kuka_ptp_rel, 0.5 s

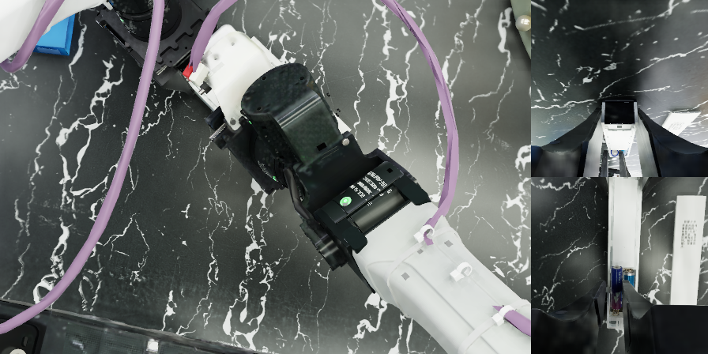R joints 49 104 59 -4 -7 -5, 278 36 40, 35 57 -74, 85 -53 -1, 17. L joints -21 123 89 -58 7 -77, 338 115 15, -7 -11 -99, 84 -55 0, 28. Camera 143 -9 767, 13 3 -99, 22 -98 0

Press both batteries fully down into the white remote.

R: PTP_REL {A1 -0.06, A2 0.04, A3 0.28, A4 -0.26, A5 0.13, A6 0.03}
R: GRIP(15.8)
L: GRIP(18.2)
